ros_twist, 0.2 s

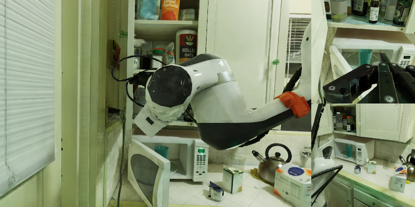R 437 232 448, 87 -44 -24, -44 -90 3, 0. Camera -86 509 516, 91 -42 -5, -41 -91 4

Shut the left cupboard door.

twist: {linear: {x: -0.099, y: 0.167, z: -0.078}, angular: {x: -0.05, y: -0.11, z: -0.17}}
gripper: {position: 0.000}
